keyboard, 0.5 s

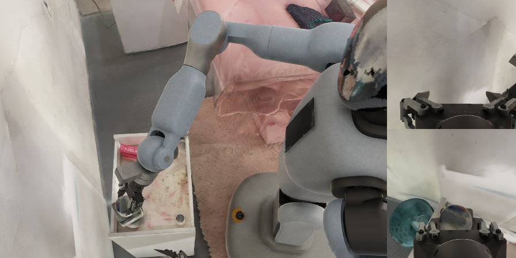R -229 1042 267, -43 86 -26, -52 0 86, 60. L -117 825 58, -88 29 38, 40 -1 92, 103. Camera 1224, 0 88 47, 100 0 0

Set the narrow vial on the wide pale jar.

R> a1 s1 z14
